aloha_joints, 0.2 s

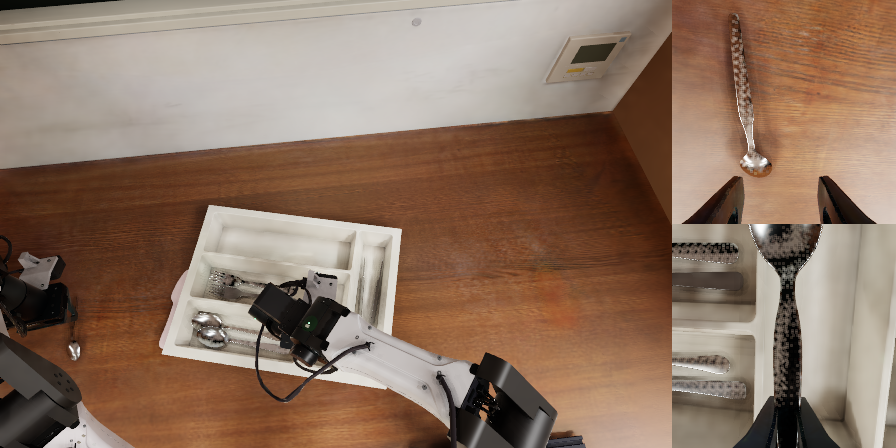R joints 52 101 73 -48 13 63, 259 22 99, 30 5 -95, -21 -97 -11, 9. L joints 37 123 105 -72 2 32, 333 498 87, -1 -4 -100, 9 -99 4, 38. Camera 59 -16 917, 45 -3 -89, -10 -99 -2
[0.646, 2.155, 1.840, -1.262, 0.032, 0.563, 0.40, 0.907, 1.760, 1.271, -0.846, 0.220, 1.102, 0.10]

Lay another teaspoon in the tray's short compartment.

[0.665, 2.165, 1.874, -1.260, -0.001, 0.566, 0.41, 0.902, 1.767, 1.261, -0.856, 0.218, 1.141, 0.00]
